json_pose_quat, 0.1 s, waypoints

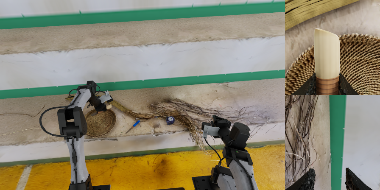R 273 -373 180, 94 -4 -34, 34 -2 94, 39. L 497 285 63, 16 -27 -95, -88 -48 -1, 24. Camera -112 31 846, 67 -3 -74, -7 -100 -3
{"right": {"position": [0.273, -0.373, 0.180], "rotation": [0.414, 0.590, 0.566, 0.399], "gripper": 0.039}, "left": {"position": [0.497, 0.285, 0.063], "rotation": [0.075, 0.849, -0.504, 0.138], "gripper": 0.024}}

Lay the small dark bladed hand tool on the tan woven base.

{"right": {"position": [0.272, -0.374, 0.179], "rotation": [0.416, 0.590, 0.566, 0.397], "gripper": 0.040}, "left": {"position": [0.504, 0.324, 0.062], "rotation": [0.095, 0.828, -0.535, 0.137], "gripper": 0.000}}
